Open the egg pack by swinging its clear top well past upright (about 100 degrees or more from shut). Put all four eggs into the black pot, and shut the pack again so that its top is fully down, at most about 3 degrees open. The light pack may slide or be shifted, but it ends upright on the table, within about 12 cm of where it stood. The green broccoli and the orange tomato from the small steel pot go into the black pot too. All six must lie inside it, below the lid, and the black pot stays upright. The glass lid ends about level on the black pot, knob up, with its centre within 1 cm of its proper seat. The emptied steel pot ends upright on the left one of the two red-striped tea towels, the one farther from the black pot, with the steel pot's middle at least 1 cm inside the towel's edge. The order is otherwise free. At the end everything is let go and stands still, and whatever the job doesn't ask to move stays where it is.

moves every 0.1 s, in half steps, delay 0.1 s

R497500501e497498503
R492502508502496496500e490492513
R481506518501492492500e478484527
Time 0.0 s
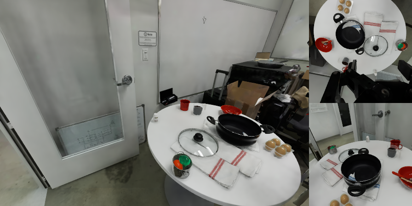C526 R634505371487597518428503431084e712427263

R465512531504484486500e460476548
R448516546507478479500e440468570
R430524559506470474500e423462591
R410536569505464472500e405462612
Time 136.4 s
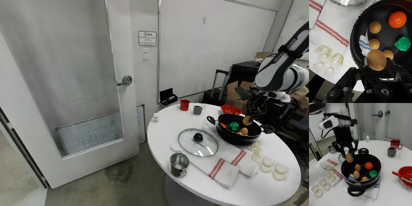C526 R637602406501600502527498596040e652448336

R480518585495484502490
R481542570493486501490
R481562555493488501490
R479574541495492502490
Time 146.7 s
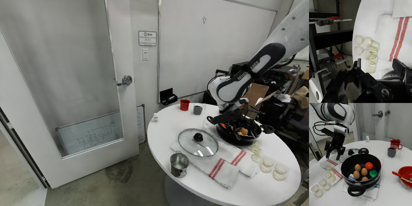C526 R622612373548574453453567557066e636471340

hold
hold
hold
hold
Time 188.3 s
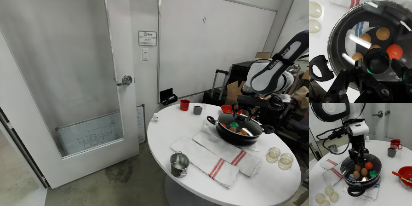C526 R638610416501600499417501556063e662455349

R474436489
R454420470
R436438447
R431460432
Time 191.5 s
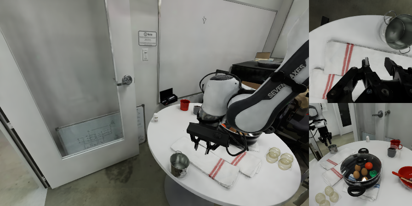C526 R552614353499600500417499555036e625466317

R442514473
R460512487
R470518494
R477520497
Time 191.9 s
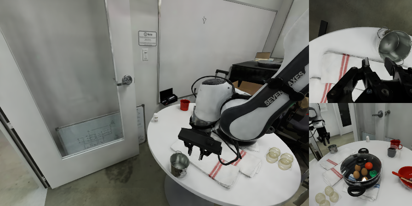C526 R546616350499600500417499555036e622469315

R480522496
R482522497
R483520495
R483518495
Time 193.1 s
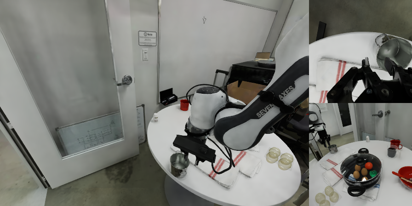C526 R543622348499600500417499555036e619475314

R495500502
R496500500
hold
hold
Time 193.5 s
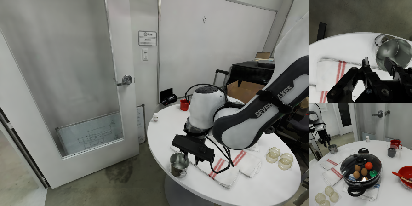C526 R542621348500600499417500556036e619476314

hold
hold
hold
hold
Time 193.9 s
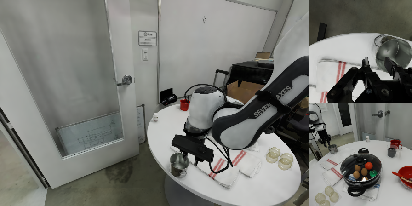C526 R542622348500600499418500557036e619476314

R498518504
R496532505
R494544504
R493546506
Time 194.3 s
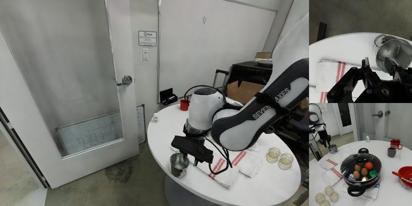C526 R542624348501600499418501557036e618478314

R491540505
R491532507
R489524506
R491522505
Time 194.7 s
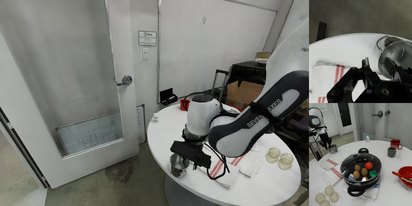C526 R542630349501600499418502557036e617483314

R491520505
R494522504
R494516504
R494510504
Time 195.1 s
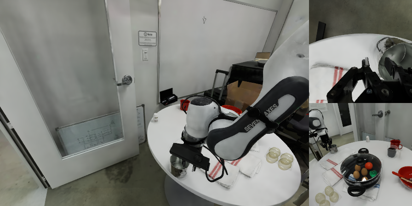C526 R542633349502600499417502556036e617485314

R494506504
R494502504
R494502504
R496502505
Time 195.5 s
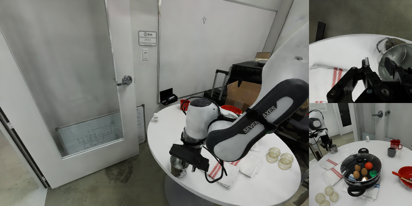C526 R541633349501600500417501556036e616486315

hold
R500502500499500502464
R499500497500500500464
R500500496500500500467
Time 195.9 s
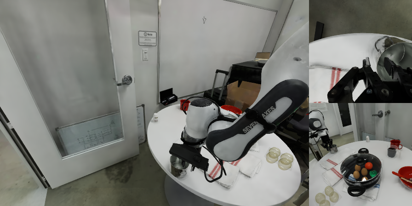C526 R541633350500600500418500557024e616486315

R500498496498500499477
R500498496498500499486
R500498496500500500495
R503500497
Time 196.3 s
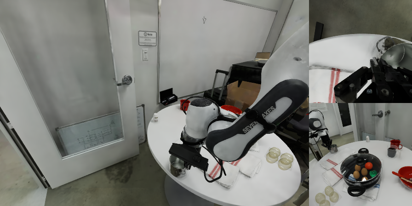C526 R540633349500600500418500557004e616486315

R505500498
R505500498
R505500498
R505500498
R505500498
R505500498
R505500498
R504500500
R504500500
R504500500
R504500500
R504500500
R504500500
R504500500
R504500500
R504500500
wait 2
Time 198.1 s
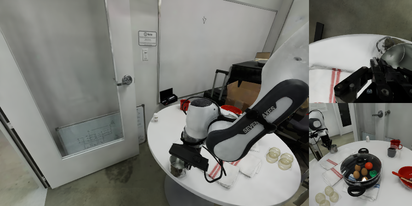C526 R541633349500600500418500557004e616486315

hold
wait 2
R502478501
R504454502
R526440515
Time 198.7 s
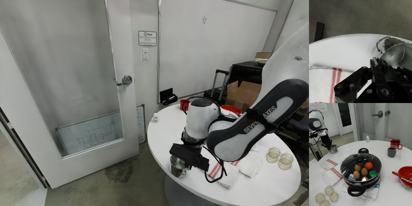C526 R542633349501600500418501557004e617484315

R543428531
R550428541
R562442550
R569456553
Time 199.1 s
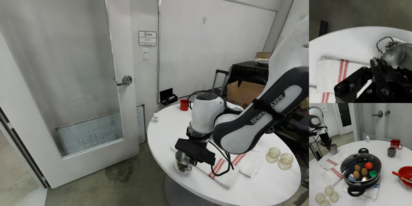C526 R550627352502600499419502559004e619478317

R571468554500496504497
R571474554500494504497
R569476553502494505497
R563474550501494507497
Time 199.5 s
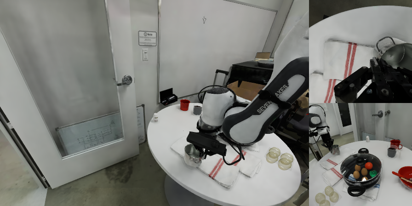C526 R563626359503600499419503559004e623472321

R556484547501494507497
R545492543501496507497
R532498537501496507497
R519498532501494507497
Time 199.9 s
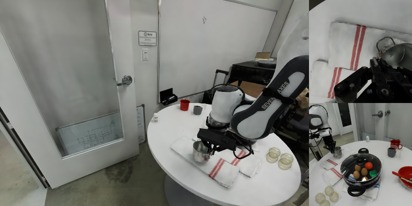C526 R575627365504600499419503559004e626470325

R501494522501494507497
R490498520501494507497
R481502518501496507497
R478508517501496507497
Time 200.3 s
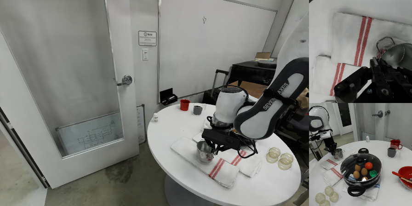C526 R579629366504600499419504559004e627470327

R477512519501496507497
R476516520501496507497
R475514522501496507497
R472514525502496510497
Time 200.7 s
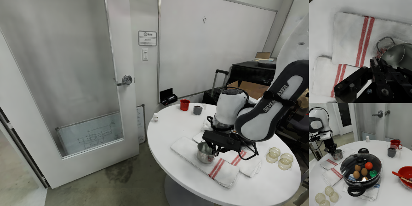C526 R580631365504600499419504559004e627471327

R468514525502494510497
R468510525503494508497
R468506525501496507497
R468504525501496507497
